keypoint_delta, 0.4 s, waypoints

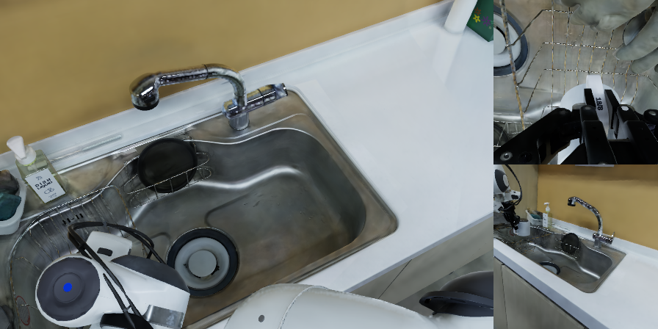R -260 776 243, -18 95 26, -85 -1 -53, 16. Camera 815, 0 82 58, 100 0 0

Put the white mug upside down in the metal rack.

R490537499487499498512499515
